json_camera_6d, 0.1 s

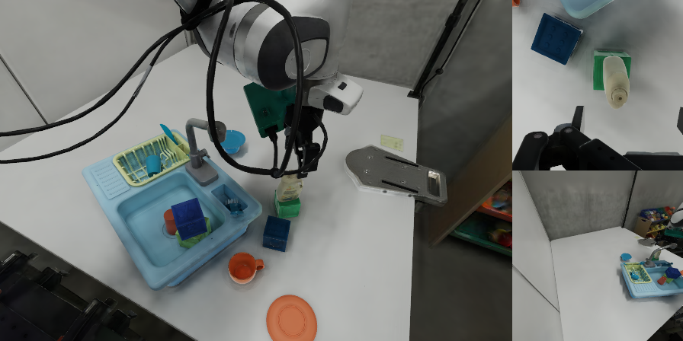R 86 -17 564, 0 68 73, -20 -72 67, 88. Camera 557, 2 -69 -72
{"arm": {"position": [0.086, -0.017, 0.564], "rotation": [-0.980, 0.142, -0.140, -0.199, -0.715, 0.670], "gripper": 0.088}}

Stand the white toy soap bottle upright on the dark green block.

{"arm": {"position": [0.078, -0.049, 0.520], "rotation": [-0.980, 0.130, -0.152, -0.199, -0.707, 0.678], "gripper": 0.088}}
